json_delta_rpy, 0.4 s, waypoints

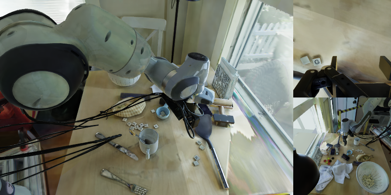R 712 -17 74, 1 0 -100, 11 99 0, 73. Camera 322 -356 694, 36 64 -68, 86 -51 -2

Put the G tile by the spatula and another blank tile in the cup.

{"arm": {"position": {"x": 15.9, "y": -98.8, "z": -23.2}, "rotation": {"roll": 0.7, "pitch": 0.5, "yaw": -3.9}, "grip": 0.83}}
